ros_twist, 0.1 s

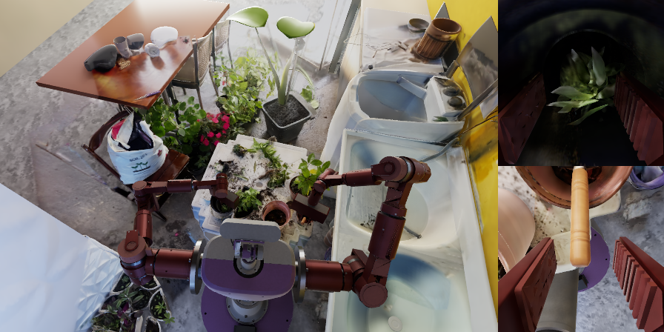R 317 -257 159, -8 2 -100, -42 -91 1, 36. L 414 154 52, 0 0 -100, -49 -87 0, 45. Camera -193 -12 1383, 55 4 -84, 8 -100 1

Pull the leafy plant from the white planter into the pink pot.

right_twist: {linear: {x: 0.002, y: -0.001, z: 0.059}, angular: {x: 0.00, y: 0.00, z: 0.00}}
right_gripper: {position: 0.036}
left_twist: {linear: {x: 0.006, y: -0.001, z: 0.055}, angular: {x: 0.00, y: 0.00, z: 0.00}}
left_gripper: {position: 0.045}
